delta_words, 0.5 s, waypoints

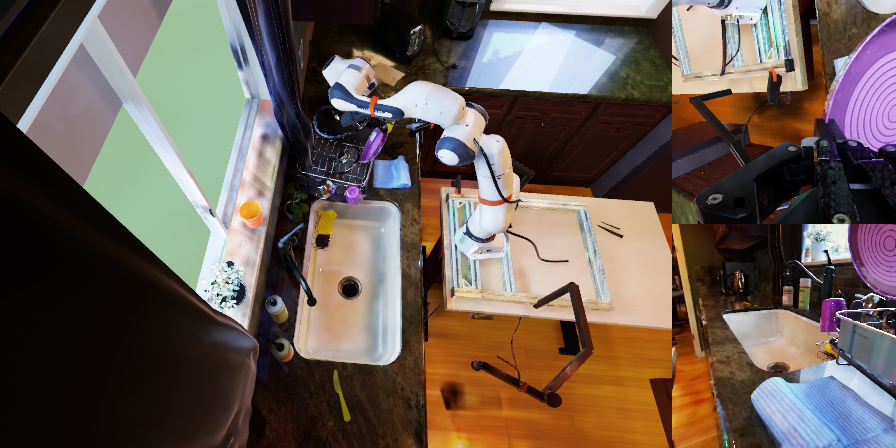R 193 1099 996, 63 75 -20, -71 66 22, 3. Camera 1428, 0 89 47, 100 0 0

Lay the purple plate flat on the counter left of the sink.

R left 22 up 4 near 164 tipnear 8 ccw 19 tipleft 11 close 3
